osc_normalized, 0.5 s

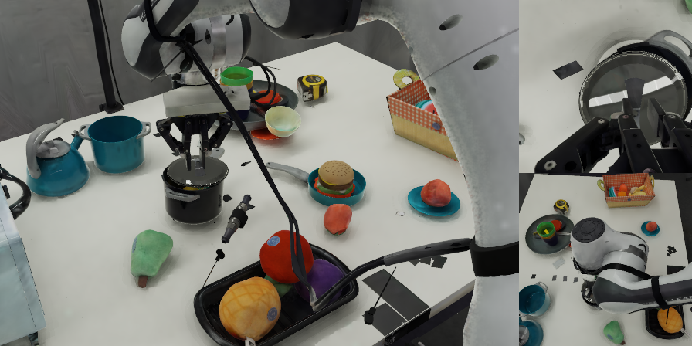R 705 -36 110, 0 5 -100, 34 94 5, 22. Camera -101 368 698, 68 -46 -57, -56 -83 0

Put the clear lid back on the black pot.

[-0.001, 0.028, 0.003, 0.000, 0.000, 0.000, 0.50]
